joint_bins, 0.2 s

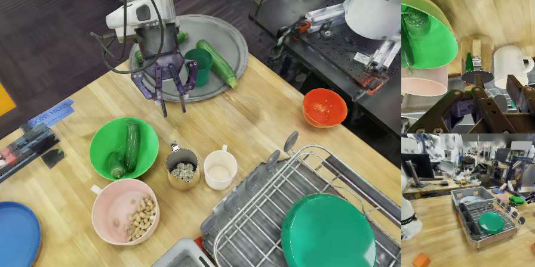R joints -54 38 36 -115 36 142 -124, 602 -87 139, 27 61 -74, -92 38 -2, 36. Camera 746 182 626, -28 -35 -90, -78 62 0

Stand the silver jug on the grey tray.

130 134 127 132 128 130 127 102
